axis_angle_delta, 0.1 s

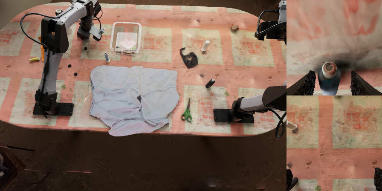R 275 -514 306, 47 -1 -88, -1 -100 1, 94. L 458 373 16, 4 38 -93, -98 18 3, 43. Camera -266 -6 962, 35 1 -94, 4 -100 0

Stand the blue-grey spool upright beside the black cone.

right position: 0.0 0.0 0.0
left position: 0.4 -0.1 0.5; rotation: -0.34 -0.65 -0.68 1.5; gripper: 4.4
